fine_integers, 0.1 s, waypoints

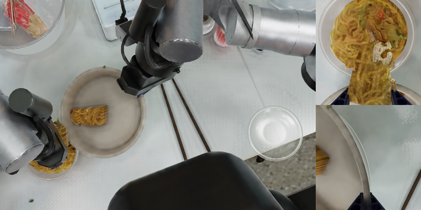R 333 -42 128, -5 36 -93, 16 -92 -36, 7. L 306 148 121, 1 -4 -100, 99 16 0, 45. Camera 137 -8 1063, 17 -6 -98, -36 -93 0
33322,-4164,12821,-27601,-2318,236,704,30572,14812,12147,20198,23619,-433,4456

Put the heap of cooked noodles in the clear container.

33334,-4143,12823,-27645,-2377,147,0,30124,15465,11999,20229,23627,-378,4284
